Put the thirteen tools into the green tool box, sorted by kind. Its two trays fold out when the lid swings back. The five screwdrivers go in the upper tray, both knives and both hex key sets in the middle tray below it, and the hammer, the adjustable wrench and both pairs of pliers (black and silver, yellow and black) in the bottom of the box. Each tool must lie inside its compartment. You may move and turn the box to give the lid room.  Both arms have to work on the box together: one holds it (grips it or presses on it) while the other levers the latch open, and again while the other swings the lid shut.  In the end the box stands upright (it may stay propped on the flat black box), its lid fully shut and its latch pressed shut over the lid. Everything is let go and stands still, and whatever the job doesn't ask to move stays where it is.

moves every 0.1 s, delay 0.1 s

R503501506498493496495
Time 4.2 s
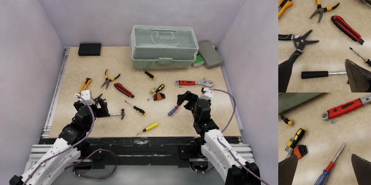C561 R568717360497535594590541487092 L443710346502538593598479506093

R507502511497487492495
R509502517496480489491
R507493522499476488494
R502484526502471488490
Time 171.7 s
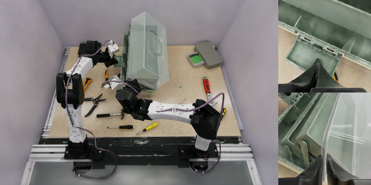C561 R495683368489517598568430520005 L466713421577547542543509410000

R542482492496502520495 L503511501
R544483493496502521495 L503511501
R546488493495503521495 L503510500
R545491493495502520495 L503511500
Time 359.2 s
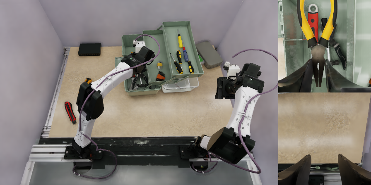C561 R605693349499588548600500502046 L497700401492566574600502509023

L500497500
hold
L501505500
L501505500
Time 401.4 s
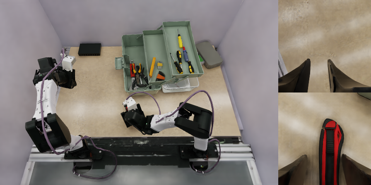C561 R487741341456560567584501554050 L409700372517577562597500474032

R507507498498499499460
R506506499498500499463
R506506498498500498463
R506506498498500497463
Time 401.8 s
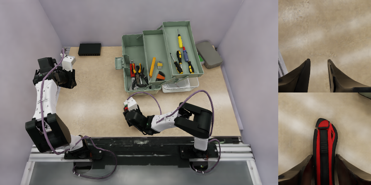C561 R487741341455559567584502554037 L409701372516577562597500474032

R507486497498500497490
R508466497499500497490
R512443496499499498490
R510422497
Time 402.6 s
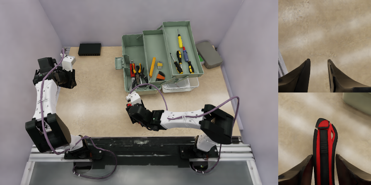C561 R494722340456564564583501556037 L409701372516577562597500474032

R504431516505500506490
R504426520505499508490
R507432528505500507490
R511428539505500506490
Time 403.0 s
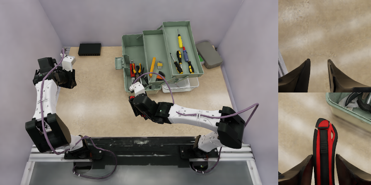C561 R498707345456562564583502555037 L409701372516577562597500474032

R506436533507500507490
R505438537508500508490
R505443541508500508490
R505446548508501508490
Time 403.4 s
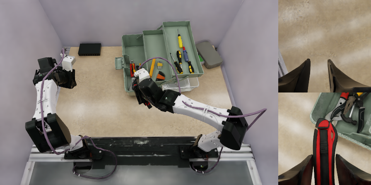C561 R502695357456561566585504553037 L409701372516577562597500474032

R505448555509503509490
R500459548509501507490
R494469532507499506490
R495469534508500506490
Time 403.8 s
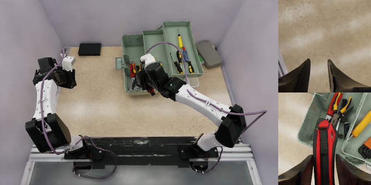C561 R507688372458557570588505548037 L409701372516577562597500474032

R495465539509501508490
R498461549511503508490
R497462542511503508490
R495463542511503508490
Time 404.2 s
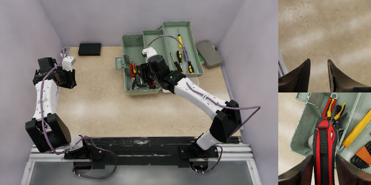C561 R510687383461557572590506544037 L409701372516577562597500474032

R494462544512503509490
R495459552513504510490
R496461544513503509490
R497462544514504508490
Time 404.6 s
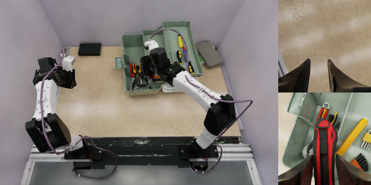C561 R511687394463555575591507540037 L409701372516577562597500474032

R496461545514504508490
R497459554515505509490
R497461546515505509490
R499463546515506508490
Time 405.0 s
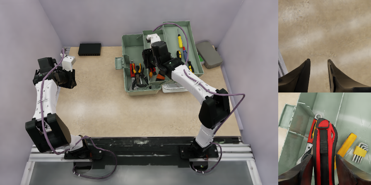C561 R513686405466552578593508535037 L409701372516577562597500474032

R499463546515506508490
R499459554516507509490
R499460547515506509490
R502462546515508508490
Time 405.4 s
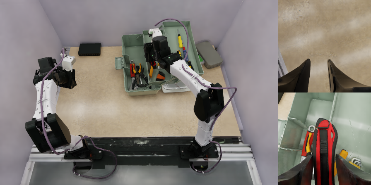C561 R515686417469548582595509531037 L409701372516577562597500474032

R502461546516508508490
R501459550517510509490
R503460545516510509490
R505461540515510508490
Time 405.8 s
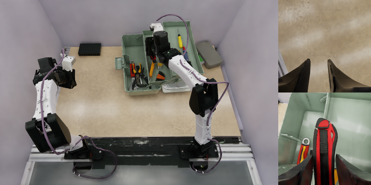C561 R516686427473544585596510526037 L409701372516577562597500474032

R504460535515510508490
R503458533515509508490
R503459530515509508490
R503461526514508508490
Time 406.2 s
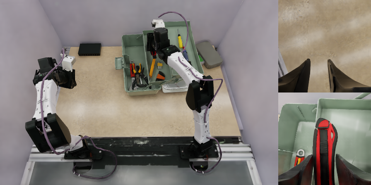C561 R518686435477541588597511520037 L409701372516577561597500474032

R502462523514507507490
R501461521514507507490
R500460521514506507490
R500459521514506507490
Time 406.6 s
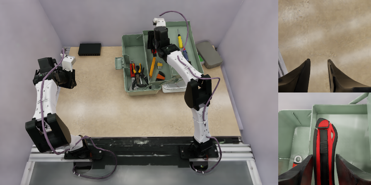C561 R519686438480540590598511517037 L409701372516577561597500474032

R501460521514506507490
R500461517513506506490
R500462514512505506490
R498462511512504506490
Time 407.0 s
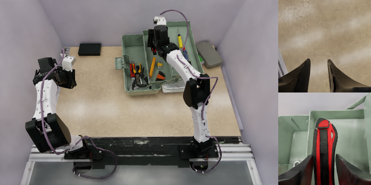C561 R520686441482538591598512515037 L409701372516577561597500474032

R498462509512503506490
R498463509511503506490
R498463509511503505490
R498465508511503505490
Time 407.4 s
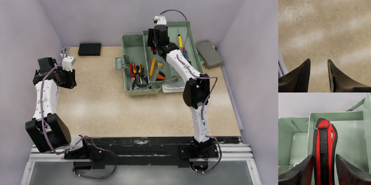C561 R520683442482536592598513514037 L409701372516577561597500474032

R498473506509502504490
R498487503505501502490
R498495500
R498498498
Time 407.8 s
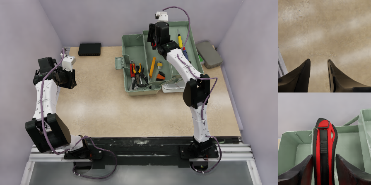C561 R520677444484527595598515513037 L409701372516577561597500474032

R498499498
R497500498
R498500498
R498500498
R498500498
R498500498
R499500498
hold
R500515500
R499530502
R499534502
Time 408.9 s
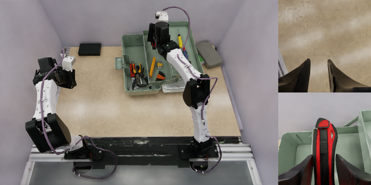C561 R520679445484527595598515512037 L409701372516577561597500474032

R499538503
R499533506
R498525506503500502490
R498524505
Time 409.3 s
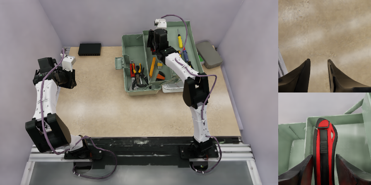C561 R520690445484529594598515512037 L409701372516577561597500474032

R498522505
R498520504501500501515
R498522503499500500515
R498519502498499500515
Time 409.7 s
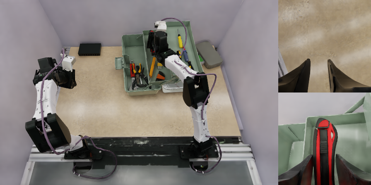C561 R520690446484525595598516512049 L409701372516577561597500474032

R499520501
R500505498496499499500
R501488496496500498500
R502478488493502498500
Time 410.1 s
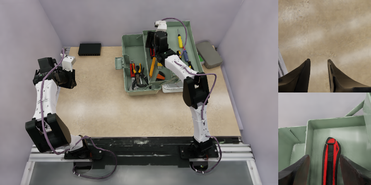C561 R520689446484524596598516513051 L409701372516577561597500474032

R502469480492503498500
R503487466487506497495
R505504454483509496495
R504509459485508496500
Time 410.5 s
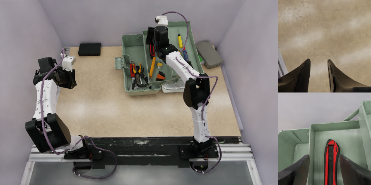C561 R520681441487529595598516509047 L409701372516577561597500474032

R506517456484510496500
R510526455482512495500
R512530461483511495500
R513528460483511495492
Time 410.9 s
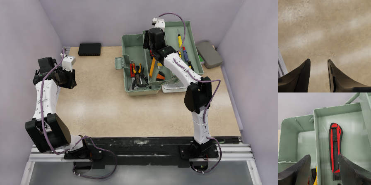C561 R517683430493540591599515501047 L409701372516577561597500474032

R514523461485511495492
R512521460485511495494
R513516468488509495500
R512515471489508496500
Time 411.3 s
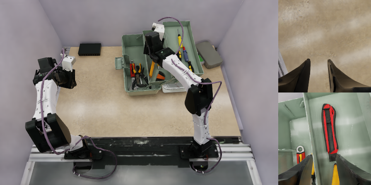C561 R518687422501549587599512492040 L409701372516577561597500474032

R513515474490507496500
R512514474490507496500
R513512475491507495500
R513511477492506495500
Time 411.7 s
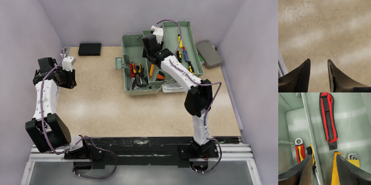C561 R518689418504554584599511488040 L409701372516577561597500474032

R513510479492506495500
R511509479493505496500
R511508479493505496500
R511506481494505496500
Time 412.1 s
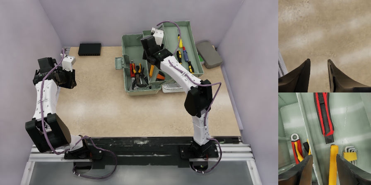C561 R518691414507557582598510485040 L409701372516577561597500474032

R512505484495504496500
R512505487495504496500
R512504489496503496500
R511504489496503496500
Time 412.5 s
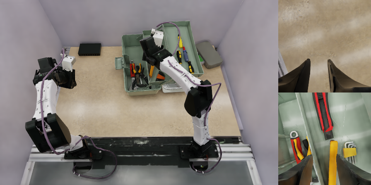C561 R519691413508558581598509484040 L409701372516577561597500474032

R511503490497503496500
R510502491497503497500
R508502493498502497500
R504503496
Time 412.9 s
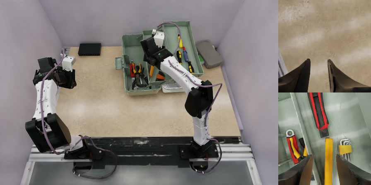C561 R521691411511559580598507481040 L409701372516577561597500474032

R502504498
R500504500
R498503501
R498502501
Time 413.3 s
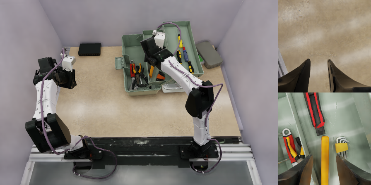C561 R522691410513560579598505480040 L409701372516577561597500474032

R498502501
R498502502
R499502502
R499501502
R499502502
R499502502
R499501502
R499501502
R499501502
R501506508497498502493
R502511514494497504493
R502515518492496506492
R505520519490496506500
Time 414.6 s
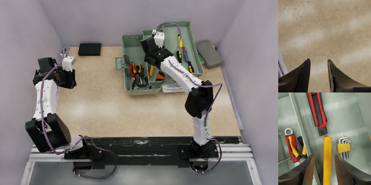C561 R520691413509561579598508482033 L409701372516577561597500474032

R506524512491496504500
R502524505492496502500
R498522501495496501500
R497524500496497500500
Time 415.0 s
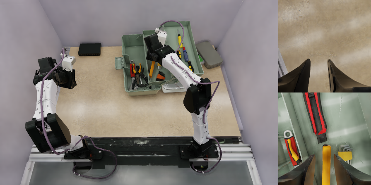C561 R522695416506565576598511482031 L409701372516577561597500474032

R499523501496498500500
R499517501497498500500
R498510503498498501468
R499509502498498500468
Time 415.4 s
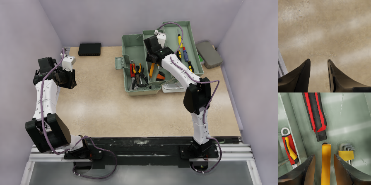C561 R522699416506566575598510483021 L409701372516577561597500474032

R499510502498498500479
R500510502
R500510501
R501509501
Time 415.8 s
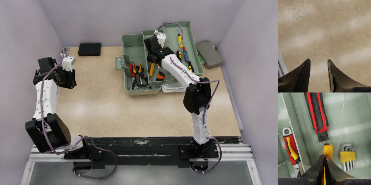C561 R521699416505566575598511484000 L409701372516577561597500474032

R499508499498497499500
R496507498498495499500
R493507497498493498500
R492507495498491498500
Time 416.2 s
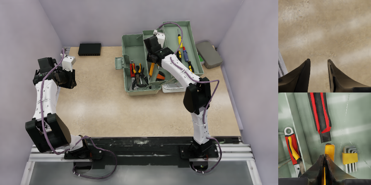C561 R520699417502566575599511488000 L409701372516577561597500474032

R494507495497493498500
R496506494497495498500
R499506493497498497522
R500505493497499497522
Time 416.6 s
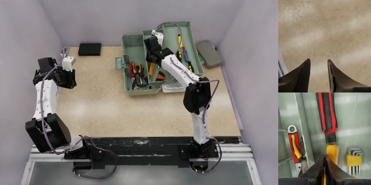C561 R518699417498566576599512493001 L409701372516577561597500474032

R501505493497499497520
R504507492496500497500
R504507492496500497500
R504507492496500497500
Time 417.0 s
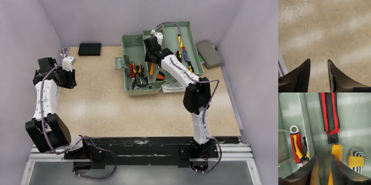C561 R518699417497565576599512494020 L409701372516577561597500474032

R504507492496500497500
R508507492496500497505
R511507492496500497505
R514507493497500497509
R517508493497501498506
R518508496498501499509
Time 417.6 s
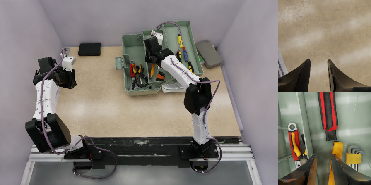C561 R519699415497566575599510495029 L409701372516577561597500474032

R519507499498501500506
R520507502499501500510
R519507503499501501506
R512505504
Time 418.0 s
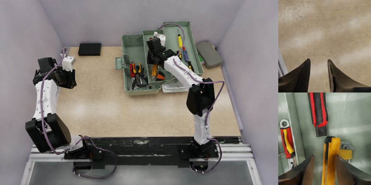C561 R526704413502570571600505493039 L409701372516577561597500474032

R500491507504500504500
R493466510507500506500
R492451508508500506500
R491437507508500506500
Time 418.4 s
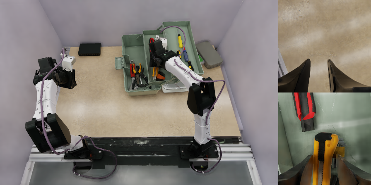C561 R528705410503573568600502493039 L409701372516577561597500474032

R488427509510500507500
R488441509509500507500
R490462507507500506500
R492481506505500504500
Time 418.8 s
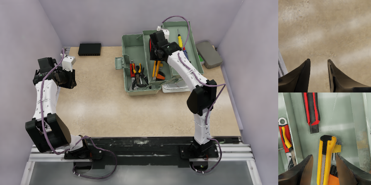C561 R527690411501571571600505493039 L409701372516577561597500474032

R491487508505500505500
R489483511508500506500
R488478514510500507500
R488477514510500507500
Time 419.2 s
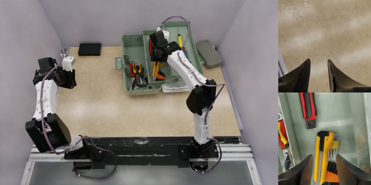C561 R528692410503574568600502493039 L409701372516577561597500474032

R490477513510501507500
R492481511508501506500
R495489507505501504500
R497493503503500502500
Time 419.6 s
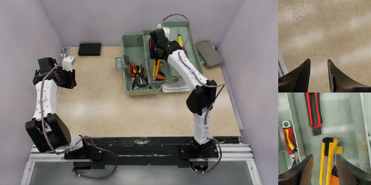C561 R526688413500569573599508493039 L409701372516577561597500474032

R498496501
R499498499
R500499498
R501500498
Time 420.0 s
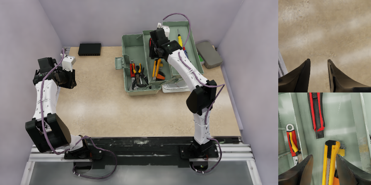C561 R525687414499567574599509493039 L409701372516577561597500474032

R502500498
R502500498
R502500498
R502500498
R502500498
R501500498
R501500498
R500494484500499503500
R499487471500499507500
R497479460501499511500
R494469459504499516500
